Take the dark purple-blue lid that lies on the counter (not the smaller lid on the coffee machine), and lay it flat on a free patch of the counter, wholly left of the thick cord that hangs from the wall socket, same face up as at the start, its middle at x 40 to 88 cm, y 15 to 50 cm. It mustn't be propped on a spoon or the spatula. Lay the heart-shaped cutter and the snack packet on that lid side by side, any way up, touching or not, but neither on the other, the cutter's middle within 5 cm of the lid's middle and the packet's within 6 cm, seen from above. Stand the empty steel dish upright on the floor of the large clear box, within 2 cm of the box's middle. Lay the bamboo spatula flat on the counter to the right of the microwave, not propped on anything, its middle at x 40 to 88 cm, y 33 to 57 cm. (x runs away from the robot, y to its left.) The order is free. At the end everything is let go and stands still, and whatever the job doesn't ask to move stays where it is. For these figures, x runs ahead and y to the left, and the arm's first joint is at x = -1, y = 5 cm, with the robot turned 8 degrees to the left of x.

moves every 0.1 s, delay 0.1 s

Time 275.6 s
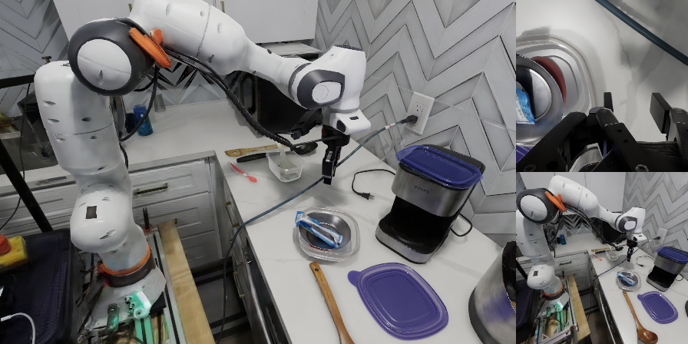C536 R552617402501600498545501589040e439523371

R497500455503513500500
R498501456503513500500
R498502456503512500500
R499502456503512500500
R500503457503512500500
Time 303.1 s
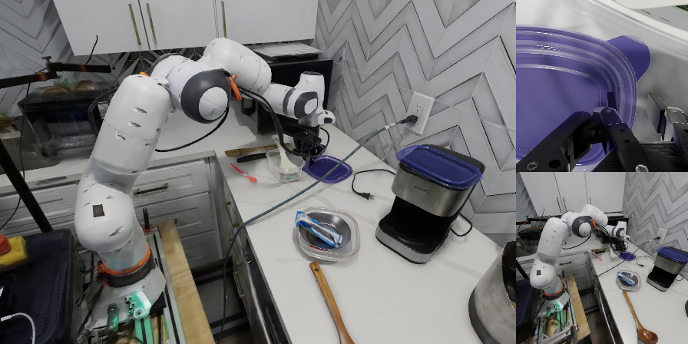C536 R550647474504600502429502571034e463545395

R500499502
R500499502
R500499502
R500499501
R501499501
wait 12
R499490500
R499480500
R499472492500505501500
R498466484499509501500
R498464472499515502500
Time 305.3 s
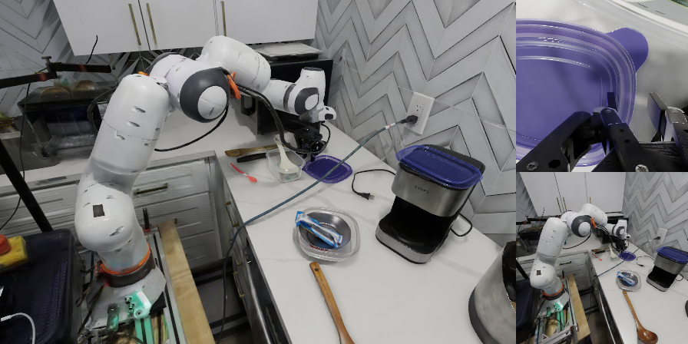C536 R551642475505600503430501572035e462544394

R498465464499520502500
R496468457499523502500
R493472453499524502500
R489476450499523502506
R486478449499522501506
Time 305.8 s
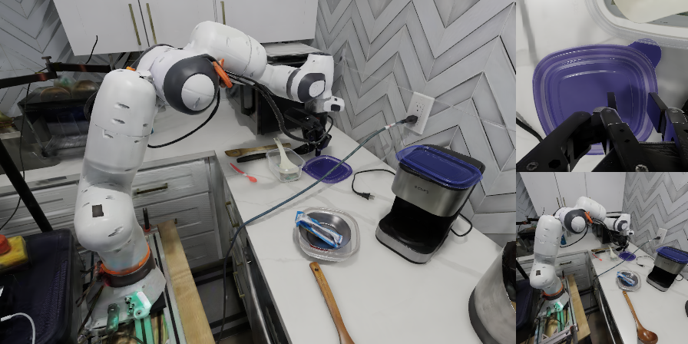C536 R553628462504600501451501587036e457537389

R484480448499522501507
R482482448500521501500
R481484447500520502500
R481486446500519502500
R481488446499519502500
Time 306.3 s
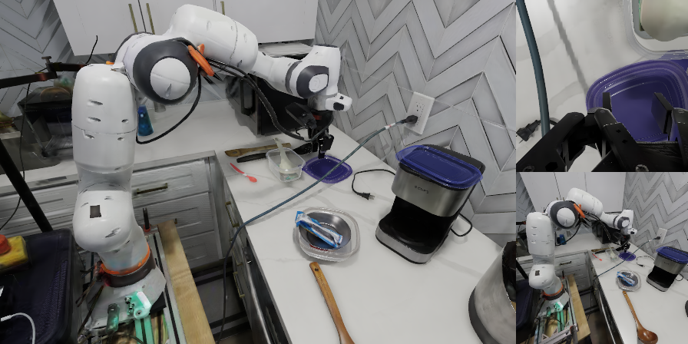C536 R552622447504600501471500596043e450531383

R481489447499518502500
R481491447500518501506
R481492448500517501506
R481494447500517501506
R481494448500517501500
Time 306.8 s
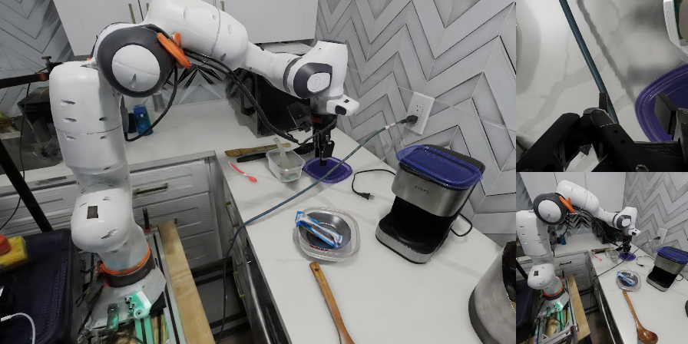C536 R550617428503600500492500600049e443526377

R482496448500516501500
R482497449500516501500
R482498449500516501505
R482499449500516501505
R483500450500516501505
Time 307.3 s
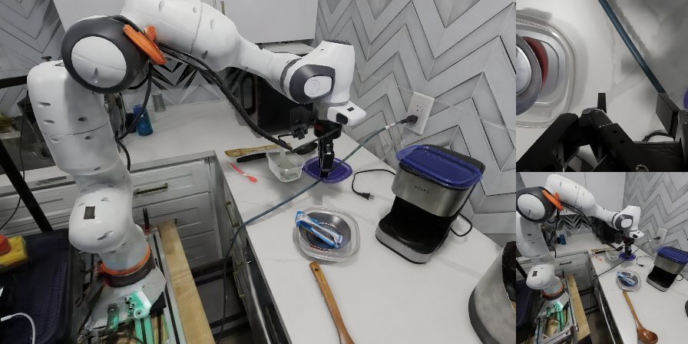C536 R548615409502600499510500599053e436522371

R483502450500516501500
R482504451501516501500
R482506452501517501500
R482509452501517500500
R483511455500517500500
